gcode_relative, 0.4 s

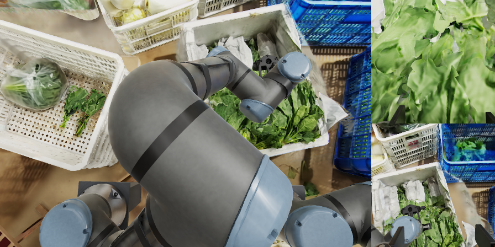R 378 -337 771, 47 -1 -88, -1 -100 1, 88. L 385 -248 255, 0 0 -100, 15 -99 0, 87. Camera 155 9 1092, 16 1 -99, 2 -100 -1

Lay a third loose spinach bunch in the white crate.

T2 G91 G1 X0.0 Y0.0 Z0.0 A0.0 B0.0 C-0.2 S78.2
